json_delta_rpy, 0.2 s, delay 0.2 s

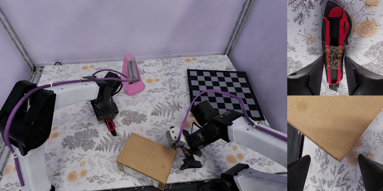R 123 -145 60, -13 73 -68, 98 17 0, 84. L 339 123 23, 33 13 -94, 37 -93 0, 34. Camera -125 -4 717, 64 -5 -77, -8 -100 -1

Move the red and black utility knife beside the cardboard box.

{"left": {"position": {"x": -4.0, "y": -21.2, "z": 10.7}, "rotation": {"roll": 0.2, "pitch": 0.3, "yaw": -12.8}, "grip": 0.00}}
